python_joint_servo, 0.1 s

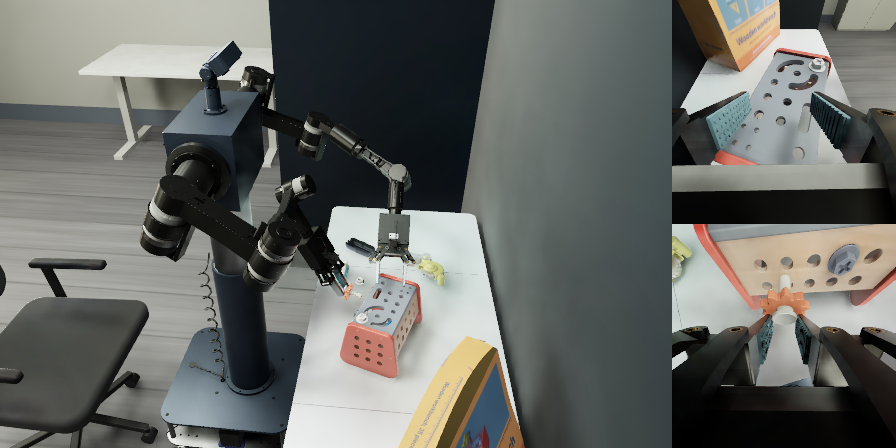R joints -27 76 -102 34 94 108, 364 -106 132, 49 -9 -86, -32 -94 -8, 26. L joints 17 95 -32 48 -53 -102, 510 -143 200, -1 -79 -61, -100 1 -1, 67. Camera 478 -1311 1198, -9 82 -56, 99 11 0
right.servo_j([-0.468, 1.328, -1.789, 0.586, 1.641, 1.891])
right.gripper.move(0.026)
left.servo_j([0.296, 1.651, -0.555, 0.834, -0.921, -1.778])
left.gripper.move(0.067)

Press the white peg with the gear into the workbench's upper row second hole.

right.gripper.move(0.012)
left.servo_j([0.295, 1.653, -0.548, 0.831, -0.923, -1.793])
left.gripper.move(0.068)
